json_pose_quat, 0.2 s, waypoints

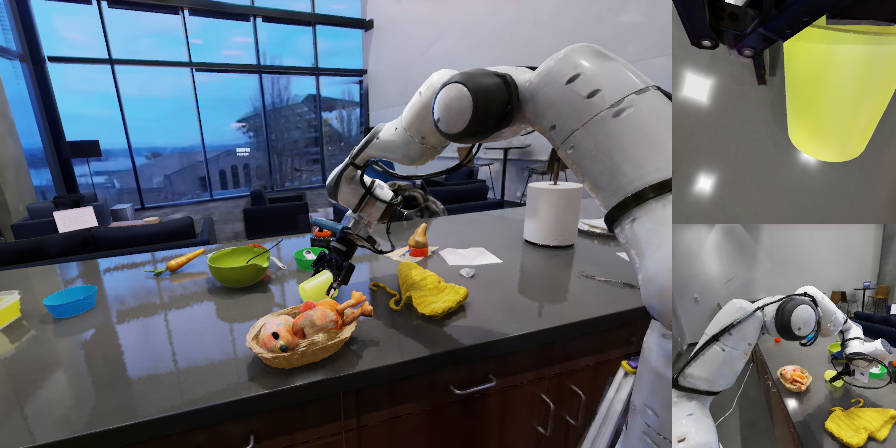R 687 15 25, 8 66 -74, -99 13 1, 88. Camera 37 500 424, 73 -63 -26, -66 -75 -6
{"arm": {"position": [0.687, 0.015, 0.025], "rotation": [0.265, -0.615, 0.703, 0.241], "gripper": 0.088}}

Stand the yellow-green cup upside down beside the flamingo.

{"arm": {"position": [0.687, 0.016, 0.032], "rotation": [0.185, -0.637, 0.732, 0.158]}}
